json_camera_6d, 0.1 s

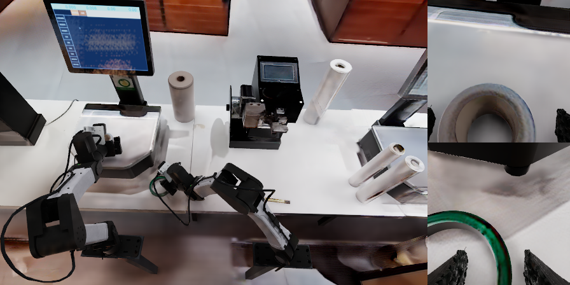R -216 162 1064, -66 -3 75, 56 -69 47, 45. L -435 -10 973, -10 -43 90, 99 -7 7, 94. Camera 1000, 3 -55 -83
{"right": {"position": [-0.216, 0.162, 1.064], "rotation": [-0.502, -0.728, -0.466, 0.559, -0.685, 0.467], "gripper": 0.045}, "left": {"position": [-0.435, -0.010, 0.973], "rotation": [-0.035, -0.898, -0.438, 0.994, -0.075, 0.074], "gripper": 0.094}}

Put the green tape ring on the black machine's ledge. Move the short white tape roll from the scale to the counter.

{"right": {"position": [-0.212, 0.161, 1.068], "rotation": [-0.496, -0.740, -0.455, 0.577, -0.672, 0.463], "gripper": 0.045}, "left": {"position": [-0.438, -0.011, 0.974], "rotation": [-0.035, -0.899, -0.436, 0.993, -0.082, 0.090], "gripper": 0.094}}
